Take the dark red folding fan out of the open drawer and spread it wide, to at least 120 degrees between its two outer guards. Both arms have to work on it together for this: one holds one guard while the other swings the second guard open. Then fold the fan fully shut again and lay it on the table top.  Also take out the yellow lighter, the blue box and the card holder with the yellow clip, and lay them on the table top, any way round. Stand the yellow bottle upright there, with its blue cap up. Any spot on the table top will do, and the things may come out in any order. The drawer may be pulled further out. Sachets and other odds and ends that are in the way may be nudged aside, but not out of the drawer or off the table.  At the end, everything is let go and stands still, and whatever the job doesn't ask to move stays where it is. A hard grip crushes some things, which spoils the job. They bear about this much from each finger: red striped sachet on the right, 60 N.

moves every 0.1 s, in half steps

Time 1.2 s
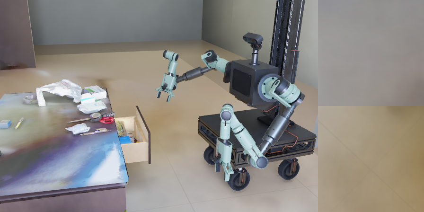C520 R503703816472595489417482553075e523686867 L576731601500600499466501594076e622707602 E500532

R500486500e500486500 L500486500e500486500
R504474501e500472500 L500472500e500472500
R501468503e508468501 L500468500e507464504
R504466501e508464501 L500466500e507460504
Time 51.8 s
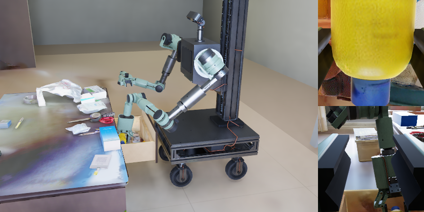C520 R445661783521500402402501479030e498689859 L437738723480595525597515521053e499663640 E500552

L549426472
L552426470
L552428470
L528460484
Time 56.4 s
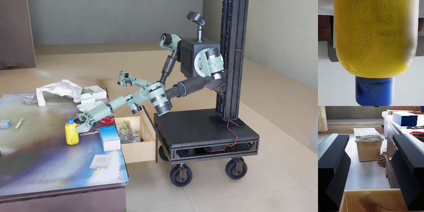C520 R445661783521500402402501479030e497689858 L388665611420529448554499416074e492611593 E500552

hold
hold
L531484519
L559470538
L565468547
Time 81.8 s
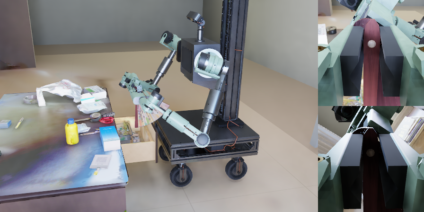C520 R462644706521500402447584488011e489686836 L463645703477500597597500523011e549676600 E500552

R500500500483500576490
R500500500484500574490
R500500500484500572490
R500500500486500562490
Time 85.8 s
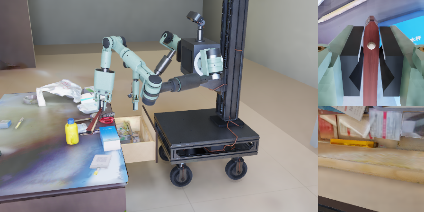C520 R455705769499591458481541589072e482684850 L421650631485599503599515496011e491604592 E500552

L439538433494498501490
L444562447
L456584466
L467598481
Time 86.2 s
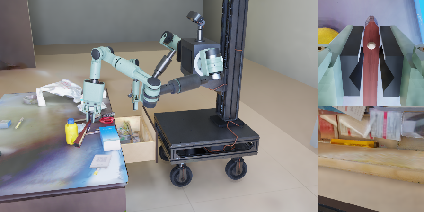C520 R455705769499591458481541589072e482684850 L410663621484599502599516496011e490608594 E500552

L485590493
L498578498
L504554499
L508532502
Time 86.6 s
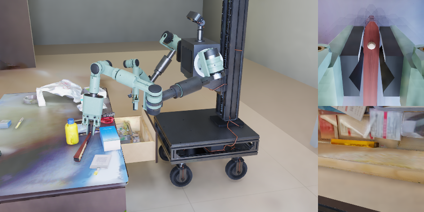C520 R455705769499591458481541589072e482684850 L410678620485599502599515496011e492615594 E500552

L506518501
L502504498e499510506
L500500500498502500515
L500500502498502500515
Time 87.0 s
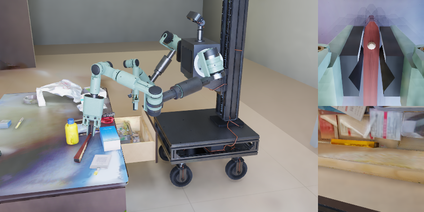C520 R455705769499591458481541589072e482684850 L410679621484599501599516496016e492617594 E500552

L500500500500500500514
L500500500500500500506
hold
hold
L504472499
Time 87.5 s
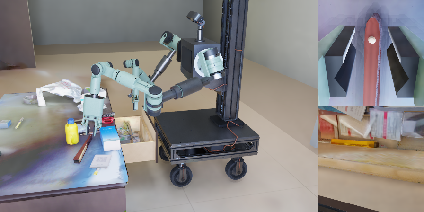C520 R455705769499591458481541589072e482684850 L410678620485599501599515496024e492616594 E500552

L509444498
L518418502
L528406504
L537408518500496500477
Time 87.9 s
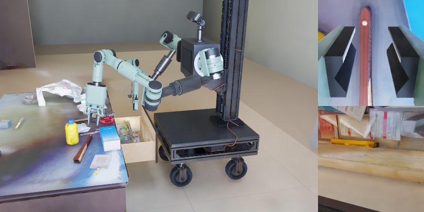C520 R455705769499591458481541589072e482684850 L415662621485599500599515496019e491610593 E500552

L546416535500490500477
L551458566496474499487
L555496594494458499500
L557516605494458499500e464536562
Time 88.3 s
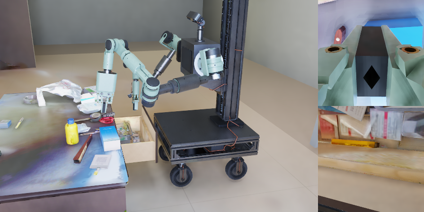C520 R455705769499591458481541589072e481684849 L427654637486599494597515522000e488608598 E500552

L555522604495460497500e459540573
L554524606495462497500
L554520606495462497500
L554522606495460497500
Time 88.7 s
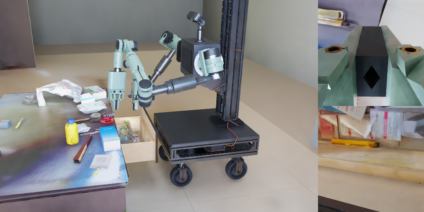C520 R455705769499591458481541589072e481684849 L439659659492599487584514552000e480615615 E500552

L554522606494460499500
L557528605495460497500
L555536602495460497500
L553550596495456497500e494544601
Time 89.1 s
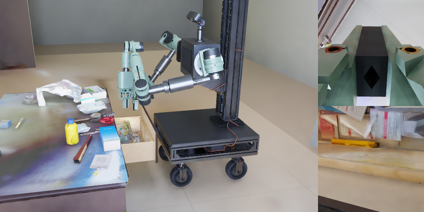C520 R455705769499591458481541589072e481684849 L450666681499598481562516577000e475621636 E500552

L553560594495454497500e503550599
L549574583493448496500
L545584575493444496500
R510522482510496492460 L542592569493446496500
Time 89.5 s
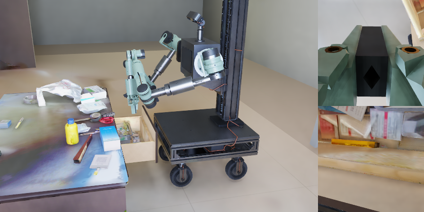C520 R455705769499591458481541589072e481685849 L459680697509597478530519593000e477631652 E500552

R518544465522492484460 L539598562493448496500
R519550459524492483460 L537602553495446497500
R519548459524492483460 L536604549495446497500
R520552465525492481475 L534604540495460497500e526542520
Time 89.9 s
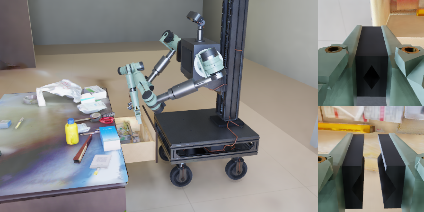C520 R460717760515596477481526595005e477681835 L468704710521596479487524596000e484645663 E500552

R519556471525492481491 L530602531497474497500e525536509
R517560477514494491500 L525598518498488498500
R516562483 L524596513
R516566491 L523598509
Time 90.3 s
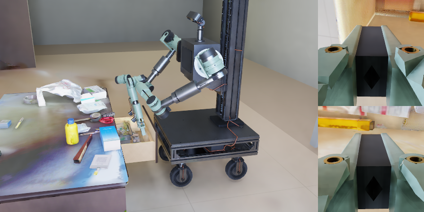C520 R464730755521597486478519596000e478680829 L473726714524595480478525594000e490652664 E500552

R513566497 L521598505
R506538501 L512554501e510514494
R502510500 L504512501e497498493
hold
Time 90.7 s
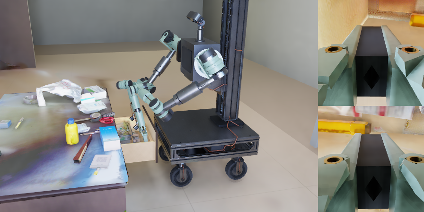C520 R466738756522597487478518596000e481682831 L476736714525595480479526594000e493656665 E500552

hold
hold
R507530506504500501500 L503532507506500501500
R512562509510500502500 L503566513510500502500
R513574507508500500500 L508576510506500501500
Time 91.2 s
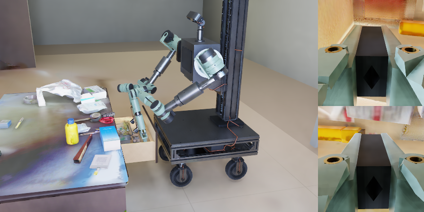C520 R466744756521597490478515597000e482683831 L475742716523596484478521595000e494658664 E500552

R513574505504500499500 L510576508504500501500
R511558505 L511562506
R507542504 L510548502e503502507
R507528497 L507532508e496494509
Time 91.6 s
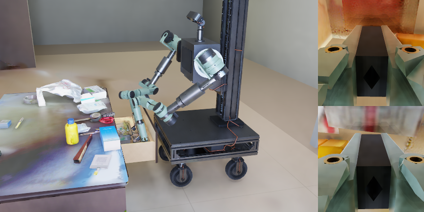C520 R468757757521597492478513597000e486685831 L478757717523596485478520596000e498662666 E500552

R506520491 L501520513
R506510483 L497510516
R507502479 L495502521
R503500486 L497500516
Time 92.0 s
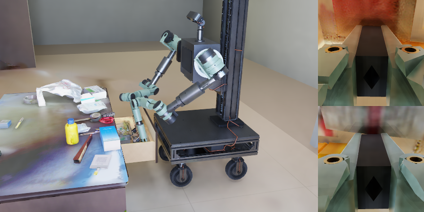C520 R469760756521598494478511597000e487684830 L477759718524596483479522595000e498661669 E500552

R500498492e489496502 L498500508e493492503
R499498494e490498506 L499500506e493494496
R501498494 L499500506
R501500494 L499500506
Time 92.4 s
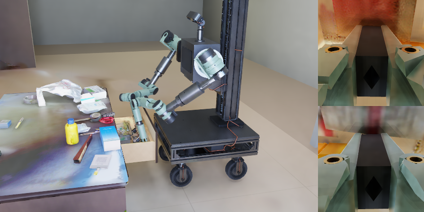C520 R469760756521598494478511597000e486684830 L477759718524596483479522595000e497660669 E500552

R499500494 L498500508
R502498492 L498502508
R502498492 L499500506
R499500494 L499500506
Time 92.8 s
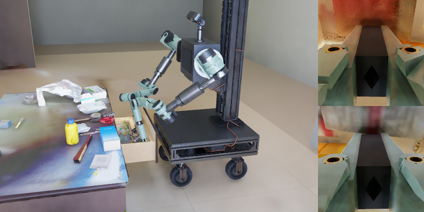C520 R469760756521598494478511597000e486684830 L477759718524596483479522595000e497660669 E500552

R499498494 L499502506
R501498494 L498500508
R501500494 L499500506
R501500494 L499500506
R499478494 L496480507
R498456491 L494460507
R493434492 L489436504
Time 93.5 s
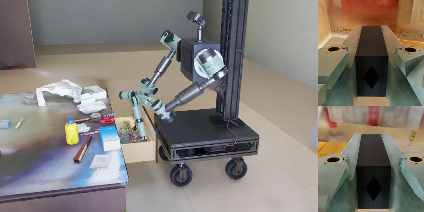C520 R469754756521598495479510597000e484683829 L477753719524596483479522595000e495658668 E500552

R486418491 L483418502
R482408490 L479410502
R484404490 L479408502e461454481
R484404490 L479406502e460448485
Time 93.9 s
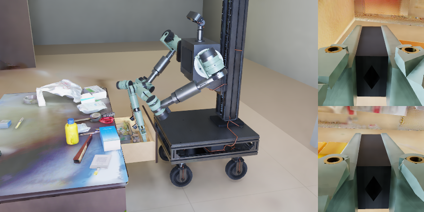C520 R466735756521598495478510597000e478679826 L473734718524596483479522595000e488650664 E500552

R482404488 L479404502
R490444490 L487446503
R497486493 L494488507
R501498494 L498500508
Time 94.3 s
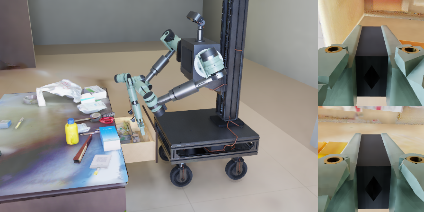C520 R464725755521598494479510597000e474676823 L471724717524596483479522595000e485645663 E500552

R501498494 L499500506
R501498494 L500500508
R502498492 L500500508
R502498492 L499500506
R501498494e493498505 L499500506
R499498494e493498505 L498500508
R499498494 L498500508
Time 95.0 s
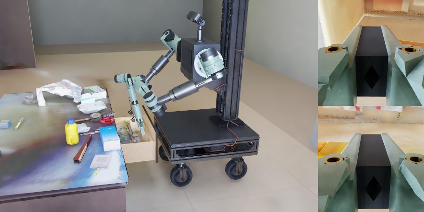C520 R464725755521598495479510597000e473676824 L471724717524596483479522595000e484645663 E500552

R501498494 L499500506
R501498494 L499500506
R499500494 L500500508
R470466508494500517500 L471468518499500516500
R442432522491500533500 L441434528495500532500
R433424526490500535500 L431422534494500538500
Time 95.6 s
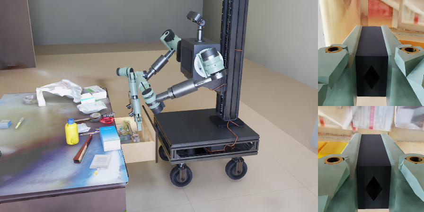C520 R456716758506599491477511597000e470675827 L464715720509597480475522594000e482640666 E500552

R431426524490500535500 L431422536494500538500
R433426524490500537500 L431422536494502538500
R433424526490500537500 L433422536494502536500e483432541
R435420526493500533500 L434420539495502534500e485428542
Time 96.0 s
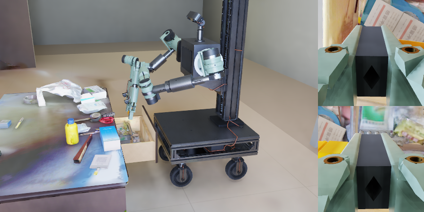C520 R441700765480597485474510596000e462671833 L449699727483595474471520593000e479627674 E500552

R439418527493502531500 L436418539495502532500
R444416529493504523500 L440414540497504524500
R450412530495506515500 L442412540498506516500
R443416526495506515500 L436416539499506514500
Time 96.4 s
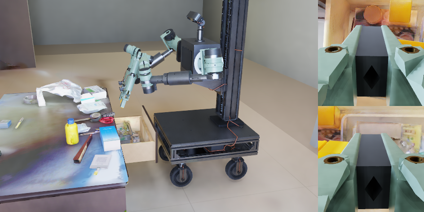C520 R429682772464592482476509597000e453663835 L435681734467590471471519594000e478614683 E500552

R434422522497504516500 L429422535499506514500e501424533
R416446510498502508500 L413446522502504511500e503436525
R400468496 L398468506
R412510491e497498516 L412510501
